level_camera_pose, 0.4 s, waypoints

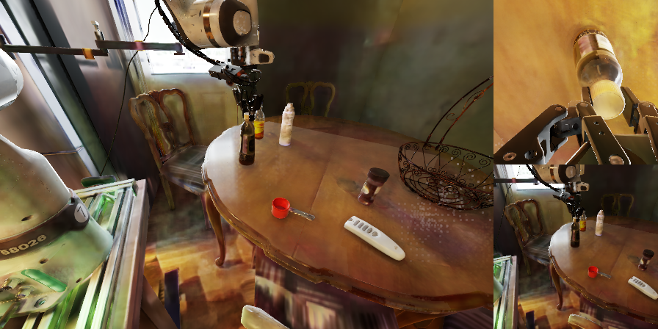R 9 208 638, 7 99 8, -63 -1 78, 34. Camera 412, 1 55 84, 100 -1 0
R502552410507599508437499578034

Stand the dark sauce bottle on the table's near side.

R503553410508599507437499578000
